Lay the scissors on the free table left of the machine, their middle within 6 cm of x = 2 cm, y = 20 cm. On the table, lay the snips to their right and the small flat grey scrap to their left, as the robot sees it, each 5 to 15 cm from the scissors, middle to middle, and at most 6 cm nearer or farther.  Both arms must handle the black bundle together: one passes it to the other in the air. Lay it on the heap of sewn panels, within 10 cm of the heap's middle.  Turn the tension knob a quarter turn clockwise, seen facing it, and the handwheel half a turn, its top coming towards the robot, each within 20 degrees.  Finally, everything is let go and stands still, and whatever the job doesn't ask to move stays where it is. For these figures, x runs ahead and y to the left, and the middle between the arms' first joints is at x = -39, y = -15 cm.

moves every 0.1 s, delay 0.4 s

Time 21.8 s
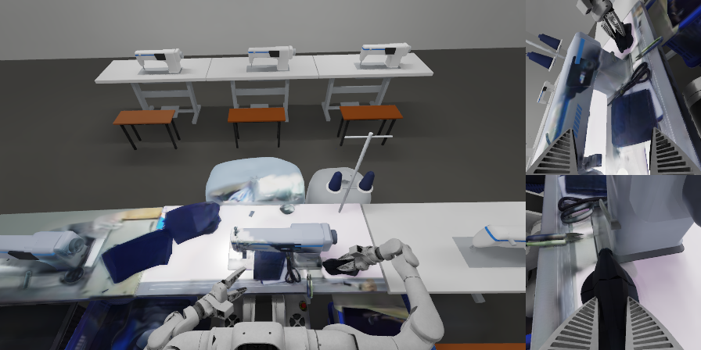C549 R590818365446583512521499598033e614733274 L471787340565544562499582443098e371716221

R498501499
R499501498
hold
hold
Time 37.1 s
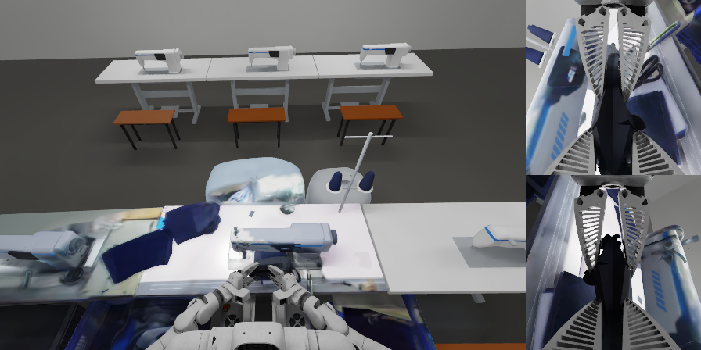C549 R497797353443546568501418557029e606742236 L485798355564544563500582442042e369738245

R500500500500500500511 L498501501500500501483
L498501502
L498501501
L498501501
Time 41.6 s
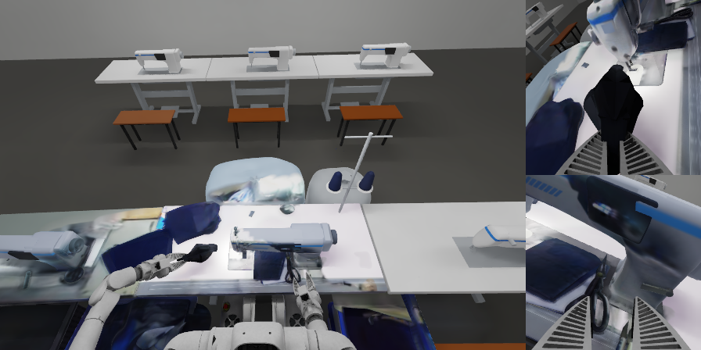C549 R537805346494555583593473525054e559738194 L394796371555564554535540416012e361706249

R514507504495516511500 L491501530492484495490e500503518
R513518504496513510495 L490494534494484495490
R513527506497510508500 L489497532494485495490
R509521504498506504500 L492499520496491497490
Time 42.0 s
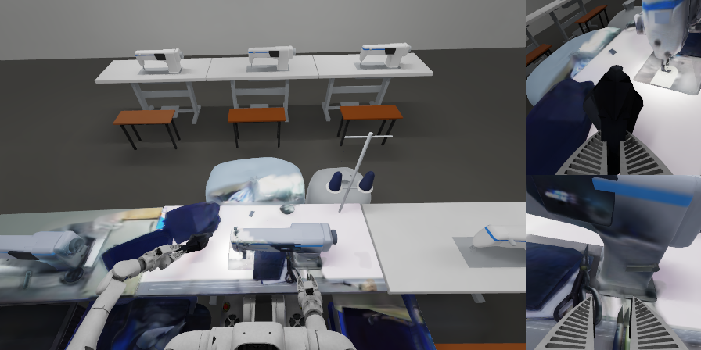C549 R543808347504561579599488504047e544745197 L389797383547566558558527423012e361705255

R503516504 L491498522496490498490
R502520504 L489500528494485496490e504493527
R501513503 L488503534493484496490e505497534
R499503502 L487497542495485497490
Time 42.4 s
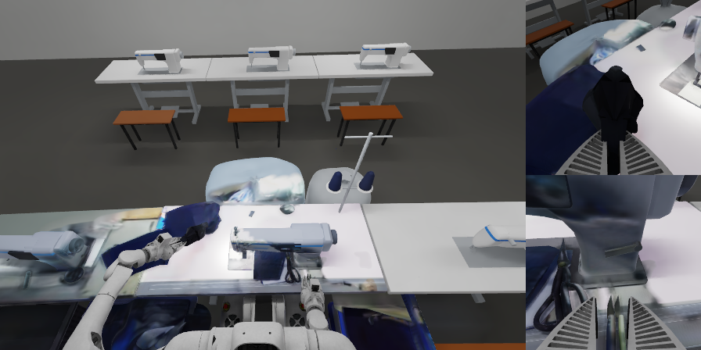C549 R549815348510567574599499487041e531750203 L386797394539569561575514436012e361704263

R499500502 L489482541500489499490
L491485546501490499490e500514525
R499499502 L493492549502491500490e500533525
R499499501 L497494547503492500490e501539523
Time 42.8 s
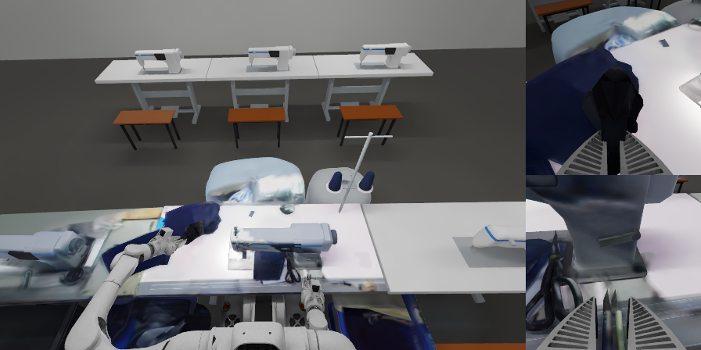C549 R550821349511567573599500486041e530752204 L383805400532575558586502450012e362703273

L504495544503494499490e504537523
L506499535502496499490
L504500519501498500540
L502495510502499500540
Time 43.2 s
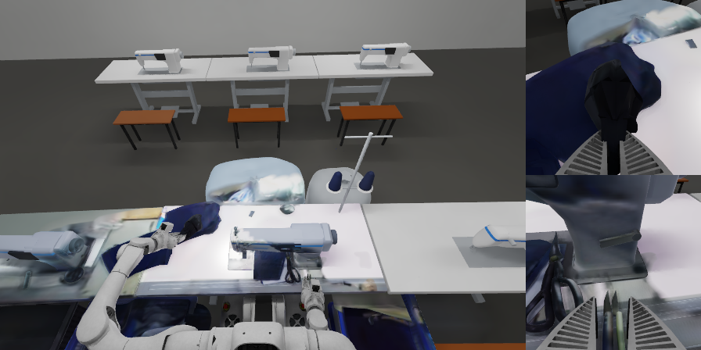C549 R550821349510567574599500486041e530752204 L378809409525578558592500461012e363709281

L498497504501500501540
L500500501500500500540
L500499502501500500540
L500500501501500500527
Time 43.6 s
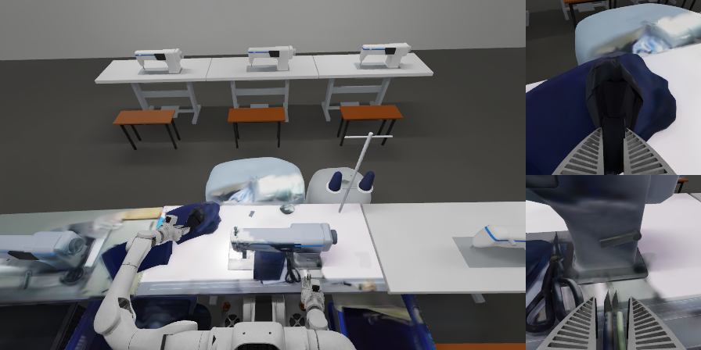C549 R550821349510567574599500486041e530752204 L380809419523577560594499465034e364719288

L500501500500500500512
hold
hold
hold
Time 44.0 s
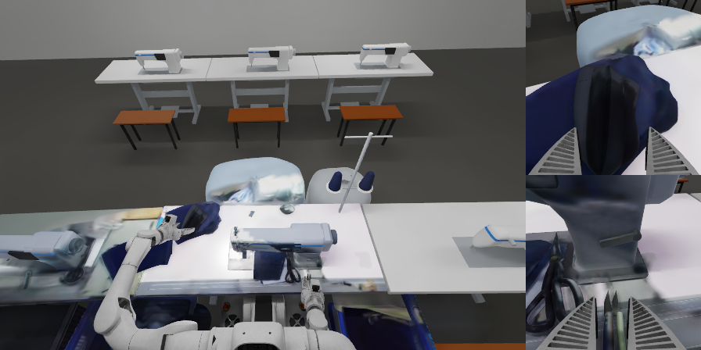C549 R550821349510567574599500486041e530752204 L380809420522576560594500465091e364719288

hold
hold
hold
hold
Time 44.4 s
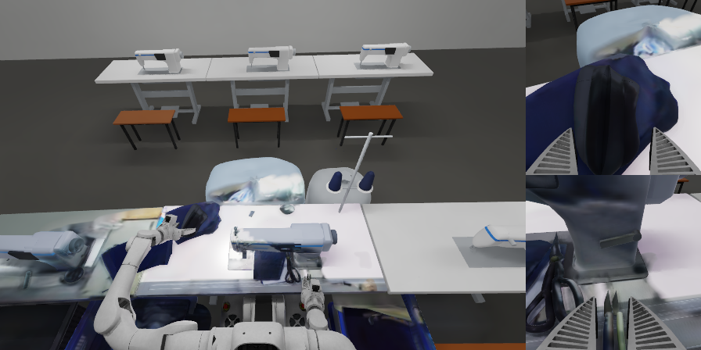C549 R550821349510567574599500486041e530752204 L380809420522576561594500465098e364719287

hold
L501490497
L503480494
L502476492
L502481491e498501490
Re506501499 L501485492e499507491
Re506501499 L506494490
R502500500 L504494493
L503493495
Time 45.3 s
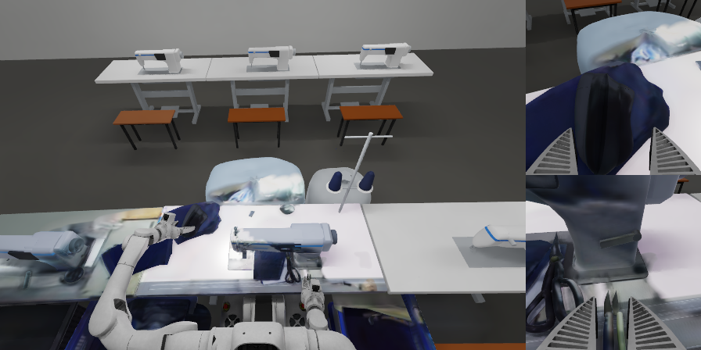C549 R550821349510567574599500486041e530752204 L380800418522576561594500466098e363716285

L501493497e500505497
L500494498e500507498
L503497497
L502496498
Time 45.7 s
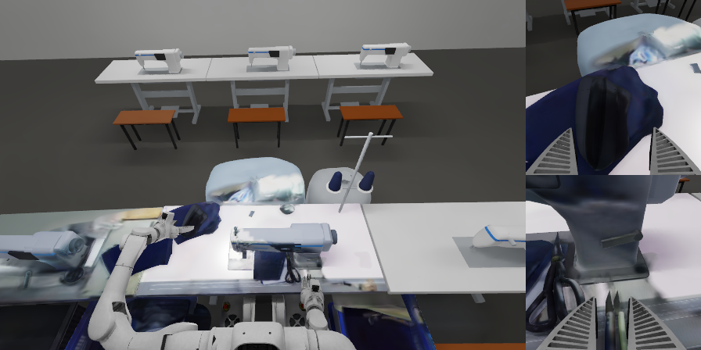C549 R550821349510567574599501486041e531752204 L381795416523576561594499465098e363717283

L502496497
L502495497
L501497498
hold
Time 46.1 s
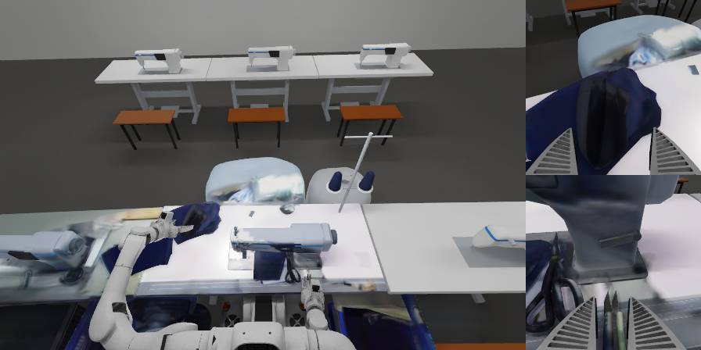C549 R550821349510567574599500486041e531752204 L381793415522576561594500466098e363718282

hold
hold
hold
hold
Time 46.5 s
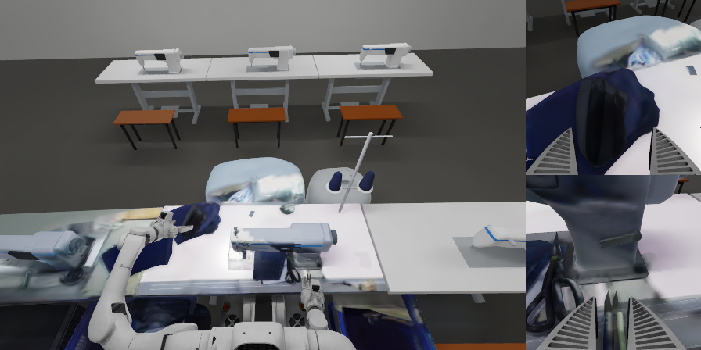C549 R550821349510567574599500486041e531752204 L381792414523576560594499465098e363717281

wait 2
R500502499
R500504498
R500505496
R500504496
R500505495
R499505495
R499506495
R498505496
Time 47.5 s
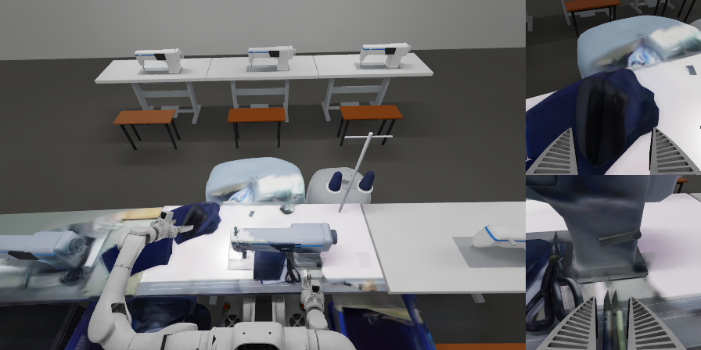C549 R550822349510566574599500486041e532752204 L382791414523576560594500465098e363717281

R498505495
R498505495
R498505495
R497505495
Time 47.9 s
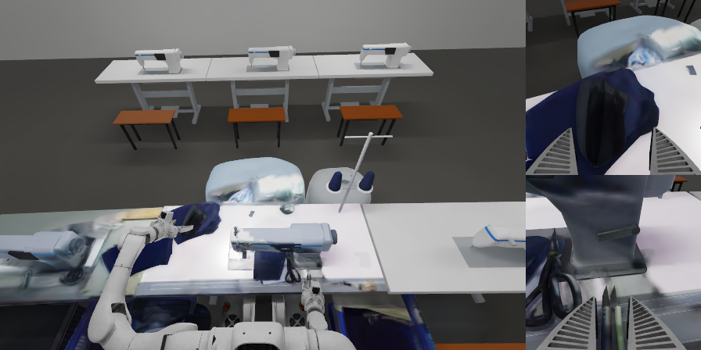C549 R551824348510566574599500486041e532750203 L382791414523576560594500465098e363717281

R497505494
R497504495
R497504496
R497505496
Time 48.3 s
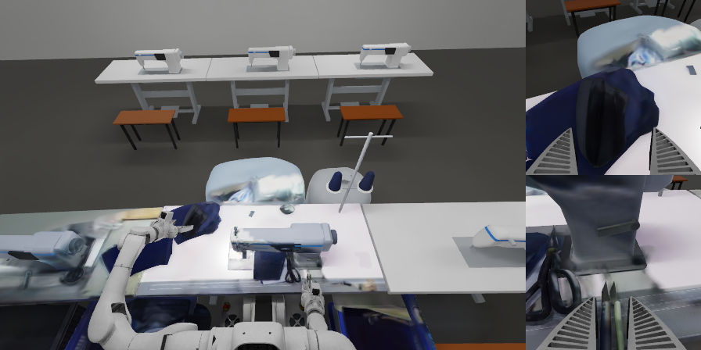C549 R551825346511566574599500486041e532749202 L382791414523576560594500465098e363717281

R497504496
R500500500
R500500500500500500500
hold
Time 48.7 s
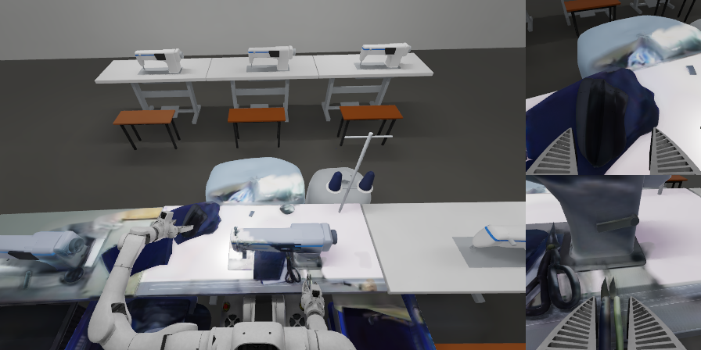C549 R551826345511566574599500486041e532748201 L382791414523576560594500465098e363717281

hold
R498501498500500500495
R498501498500500500495
R500501499500500500490
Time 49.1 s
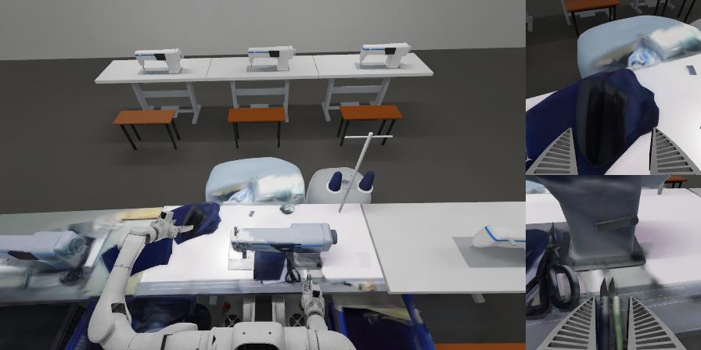C549 R551826345511566574599500486041e532748201 L382791414523576560594500465098e363717281

R500500500500500500490
R500500500500500500490
R500500500500500500490
R500500500500500500490
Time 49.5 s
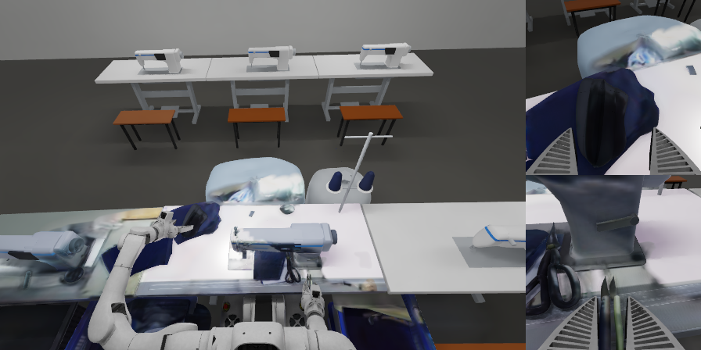C549 R551826345511566574599500486034e532748201 L382791414523576560594500465098e363717281

R500500500500500500490
R499500500500500500491
R499500500500500500495
R500500500500500500495
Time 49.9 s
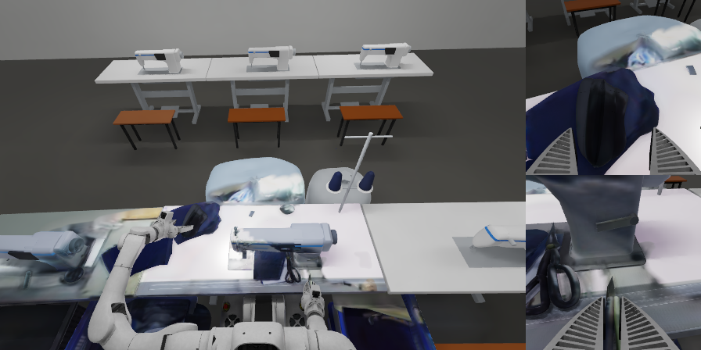C549 R551826345511566574599500486019e532748201 L382791414523576560594500465098e363717281

R500500500500500500495
R500500500500500500505
hold
hold
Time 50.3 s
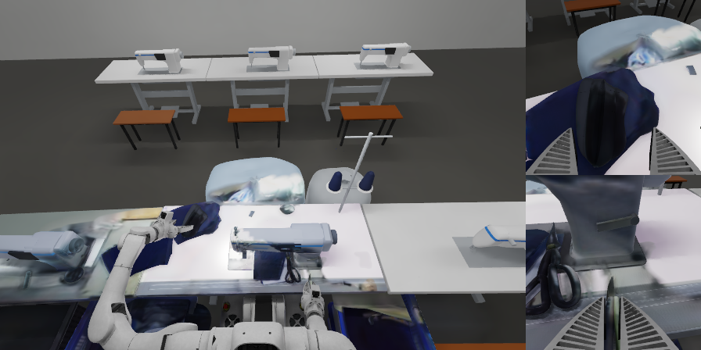C549 R551826345511566574599500486018e532748200 L382791414523576560594500465098e363717281

R500498500
R500496500
R500488499
R500482499
R500474499
R500468499
R500480499
R500494499
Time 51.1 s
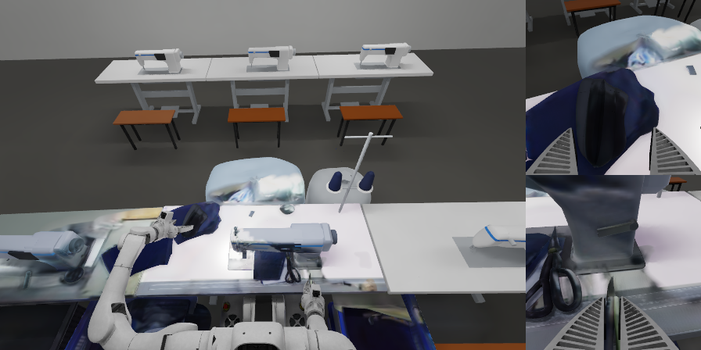C549 R551823345511566575599500486018e532747200 L382791414523576560594500465098e363717281

hold
hold
hold
R491500500499495500500 L510503506500501500496
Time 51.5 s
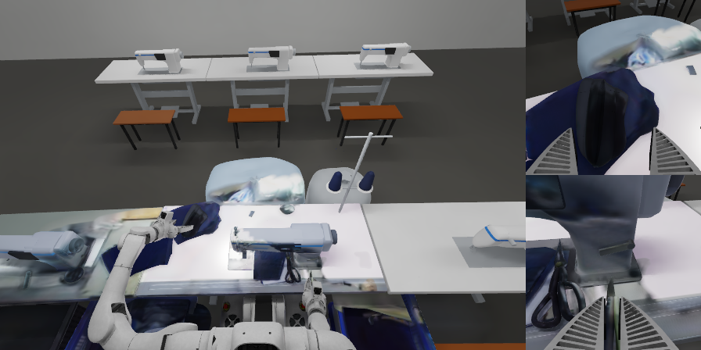C549 R551814345511566575599500486018e532746199 L382791414523576560594500465098e363717282

R482500500499490500500 L520506511499502501500
R476499501500487500500 L527502518500503501487
R472499501500486500500 L529498523501503501490
R476500501500488500500 L525497521
R477499502500487500500 L525497521500502500491
R474499501500485500500 L529502520499503500490
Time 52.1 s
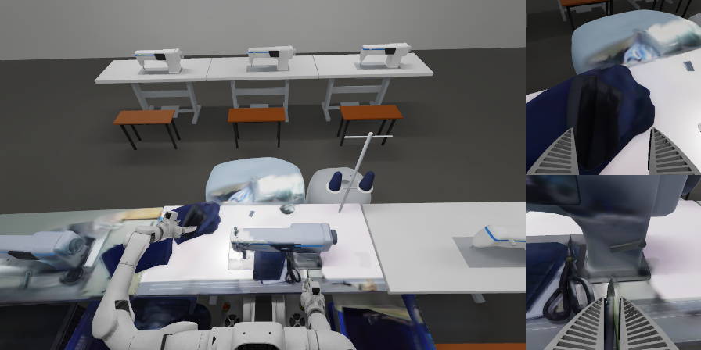C549 R546814345504567574600500495018e536747199 L387795416523578558593499463092e364719285

R477498501501487500500 L526497520501502500495
R477498501501488500500 L526499520500502500491
R473499502500486500500 L528504519499502501491e511497527
R477500502500487500500 L526499519500502500500e509494523
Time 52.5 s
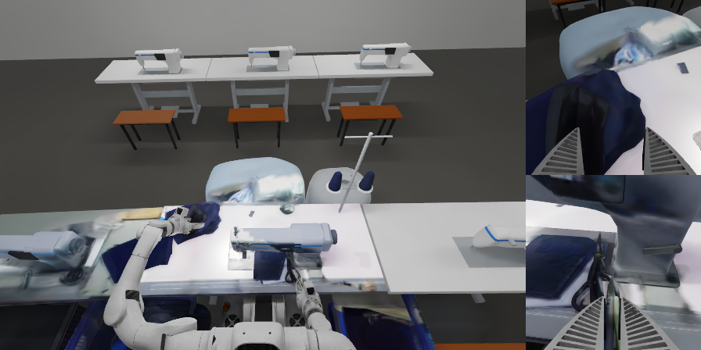C549 R536814345490567573599500513018e545749200 L398798422524579556592500460077e367723295

R478499502500487500500 L524496522501502500490
R474499501500486500500 L528500523500502500490
R478499502500488500500 L526500519500502500500
R476499502500487500500 L526501519500502500492
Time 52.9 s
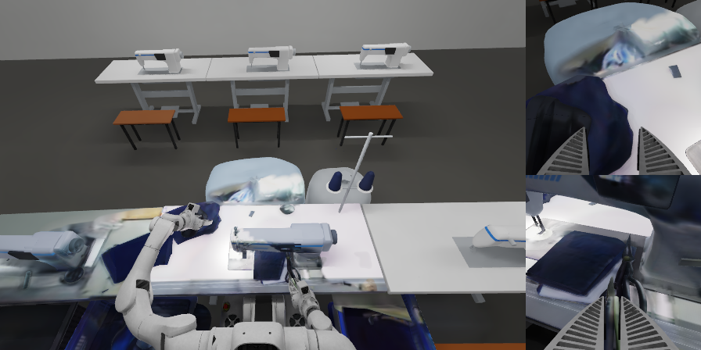C549 R525814344477567571595500531018e554752203 L410801428526581553590500457066e371724305

R472500501500486500500 L529505519500502501492
R475499502501488500500 L528502517500502500500
R471499502500488500500 L527503516500502500494e516493521
R465499502500488500500 L530505517499501501494e519493523
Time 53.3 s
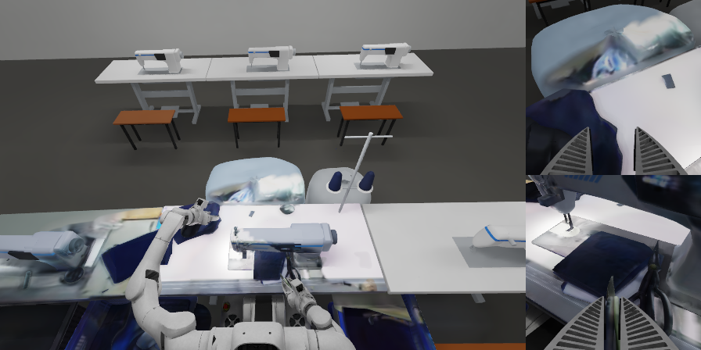C549 R516814344464567565588501548018e563757209 L420803435527581552589500454053e377724314

R471498505501490500500 L526498519
R471498505501491500500 L529501516
R467499504500492500500 L530507514
R472498506500493500500 L529506512
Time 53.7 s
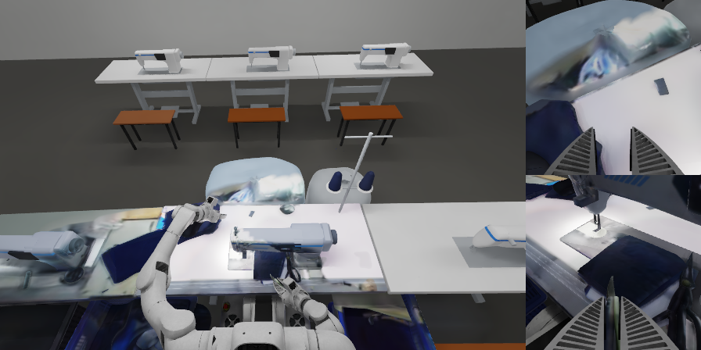C549 R504815344454568557578501562018e569763219 L431807440527583549588500452043e384724322

R473497509501495499500 L529505513500499500495
R468498507501495500500 L532507514500497500495
R474497510501497500500 L531507510
R474497511501497500500 L531507509500498500500e521498512
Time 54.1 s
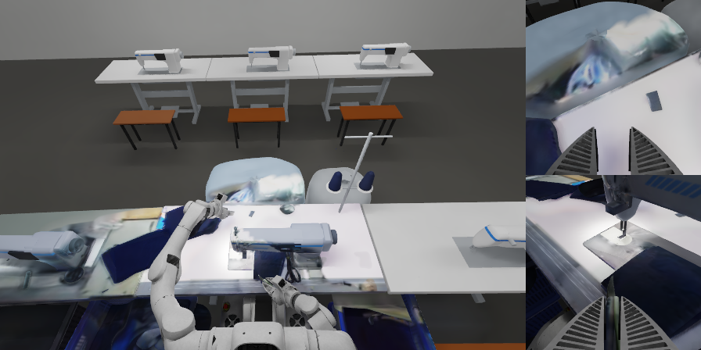C549 R491815344447568551570501572018e571769230 L443809445527583549588500452042e392725329

R469497510501497500500 L531507512e525496513
R473497510501498500500 L529503512501498499500
R472497510501498500500 L529507511501498500500
R468498510501497500500 L531511511501498500500
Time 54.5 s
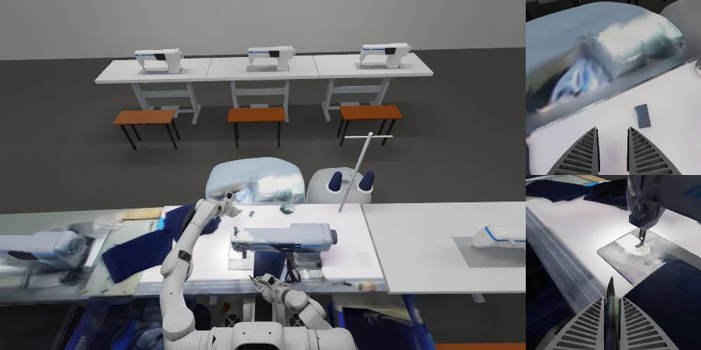C549 R478815345443568547565501576018e567775241 L454813449525583549589500455038e402726334

R472497510501497500500 L528509510
R473497512 L519509507
R469498513501499500500 L512511506501499500500
R472498511 L508511504
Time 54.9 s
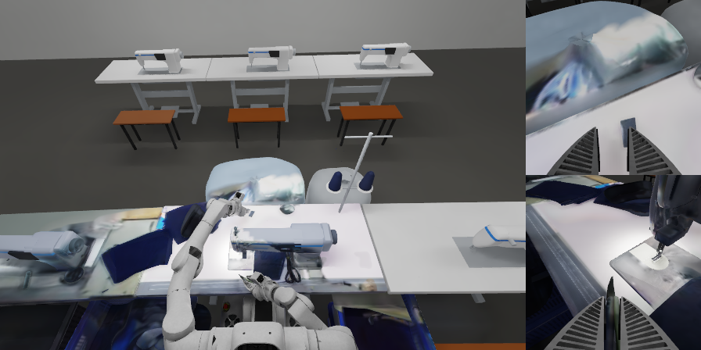C549 R466815347441568544561501579018e561779250 L466817453524583550591500458038e411726339

R472499513 L504506502
R467501514e479502527 L501501501
R471499513e483501526 Le501495502
R475499519 Le501495502
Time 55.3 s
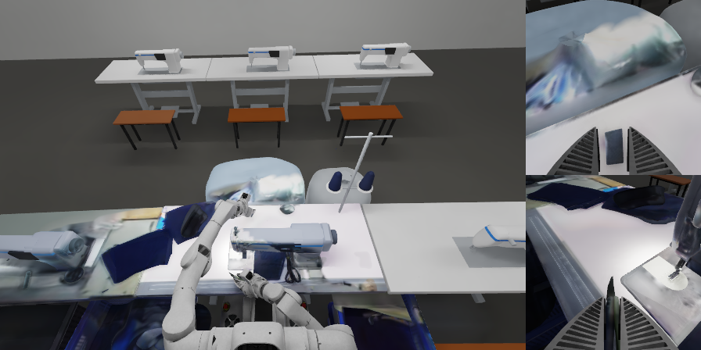C549 R454815350440567544559500581018e553781258 L473822455524583551591499459038e419726341

R471502520500502500500 L496496505
R473500518 L498498504
R473499519501502501500
R471502522501503501500
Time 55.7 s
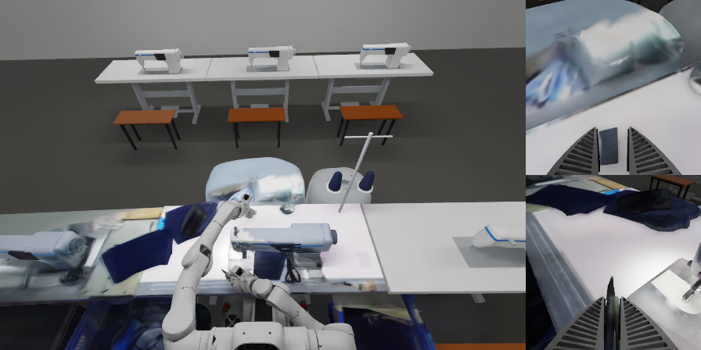C549 R443816355441568543559500581018e545781266 L474823455524583551591499458038e420726341

R474501519501503501500
R478504516500502501500
R479509516500502501500
R485513513
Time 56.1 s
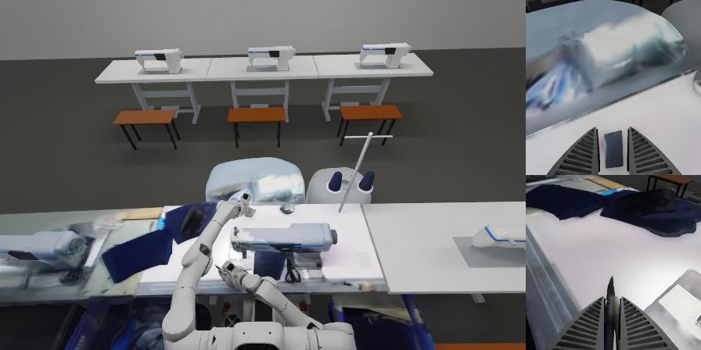C549 R433819362442568545562500579018e535780271 L473823456523583551591500459038e420725341

R489514508
R495508505501500500522
R497501502501500500522
R499498502500500500514
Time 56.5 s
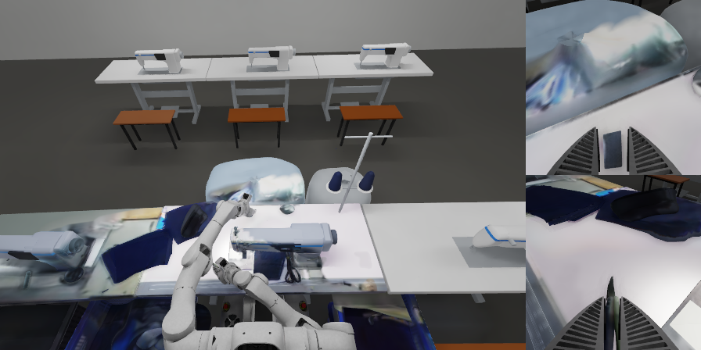C549 R424823368443568547564501577018e528778273 L473823456523583551591500459038e420725341

R499498502
R500499502
hold
hold
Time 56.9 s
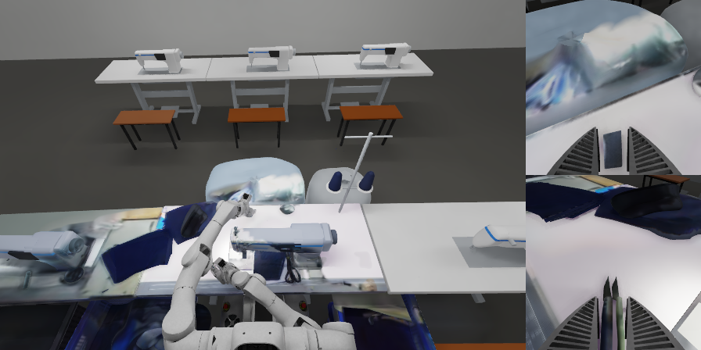C549 R423826369444568547564500576036e527778274 L473823456523583551591500459038e420725341

hold
hold
R501493498
R502486497
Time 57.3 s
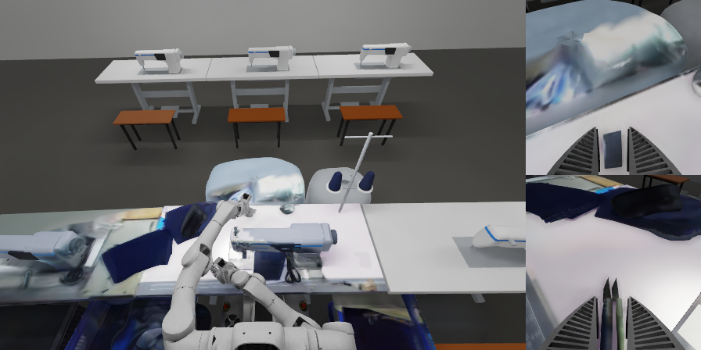C549 R422826369444568547564500576038e527778274 L473823456523583551591500459037e420725341

R502482497
R503484498
R503487498
R502490499
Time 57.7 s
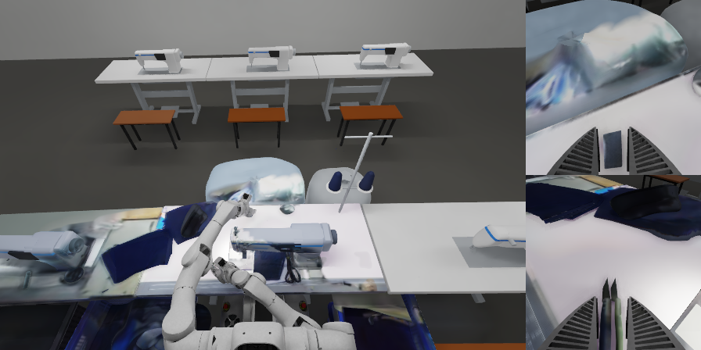C549 R423824369444568547564500577038e527778274 L473823456523583551591500459037e420725341

R501492499
R501493499
R501494500
R502494500
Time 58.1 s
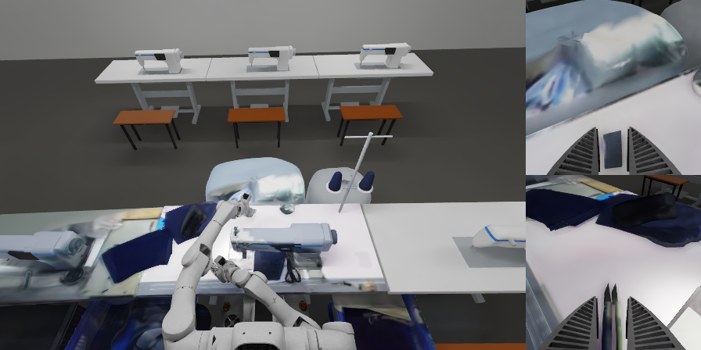C549 R424819368444568547564500577038e526778274 L473823456523583551591500459037e420725341

R502493500e504501503
R501493500e504501504
R503496502
R502499501
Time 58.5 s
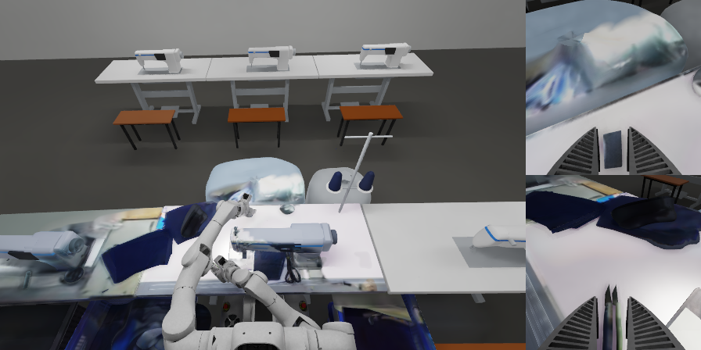C549 R424816368444568547564501577038e525778275 L473823456523583551591500459037e420725341

hold
hold
hold
hold
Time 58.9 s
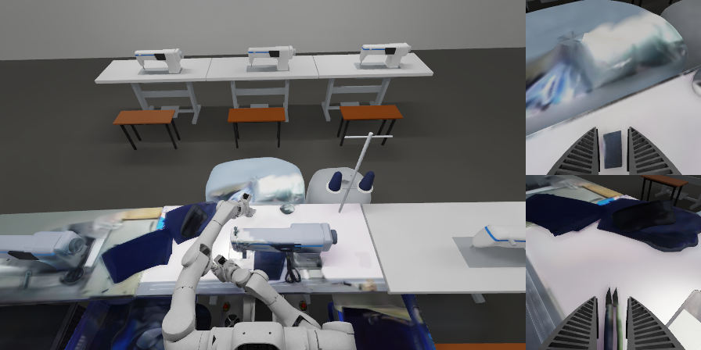C549 R424814367443568547564501577038e526777276 L473823456523583551591500459037e420725341

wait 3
L500502500
L500504500
L501505501
L501504501
L500503501
L500504500
L500505500
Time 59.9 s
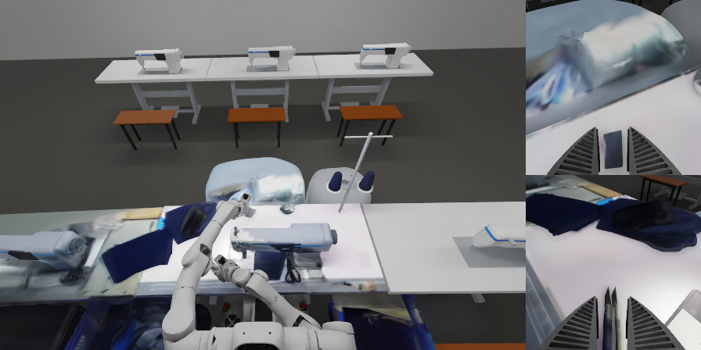C549 R425814368444568547564500576038e526778276 L473824456524583551591499459037e420725341

L499505498
L499505496
L498505496
L498505495
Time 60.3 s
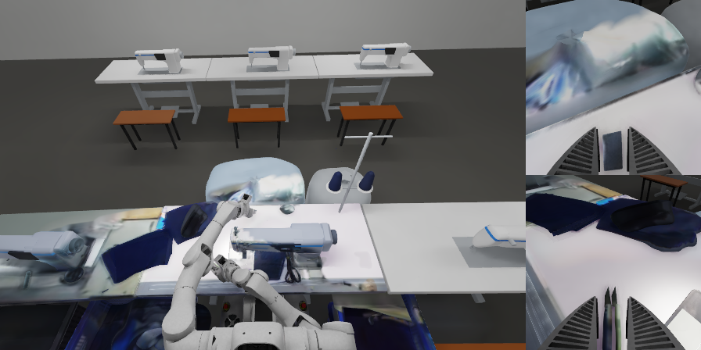C549 R425814368444568547564500576038e526778276 L474825456524582551591499459037e421725342

L498504495
L498504495
L498505495
L498505495
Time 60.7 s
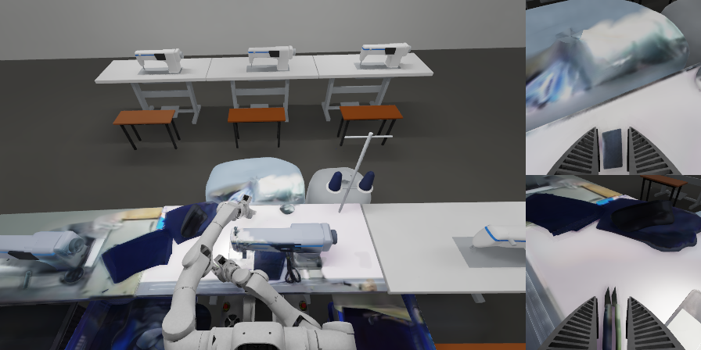C549 R425814368444568547564500576038e526778276 L473826456524582552591500459037e420726341

L498505495
L498504495
L497505494
L500500500
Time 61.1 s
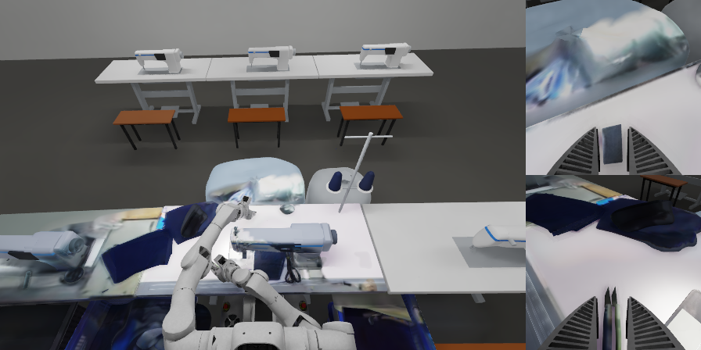C549 R425814368444568547564500576038e526778276 L473827454524582552591500459037e419728340

L500500500500500500500
L500500499
L499502499
L499502498
